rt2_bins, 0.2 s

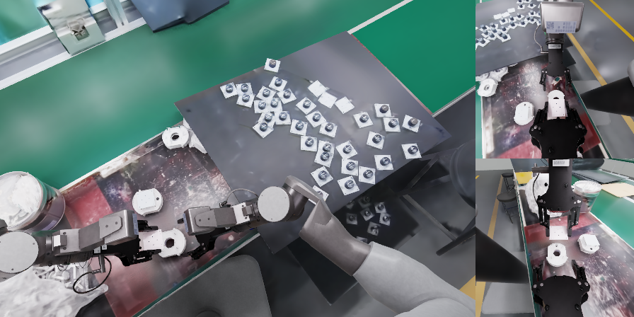R 248 -38 54, 1 82 -58, 100 0 1, 70. L 248 26 109, 0 -66 -75, -100 0 0, 41. Camera 126 -125 785, 37 -10 -93, -23 -97 1

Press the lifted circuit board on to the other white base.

0 128 136 120 128 128 128 0 128 123 120 128 128 128 255
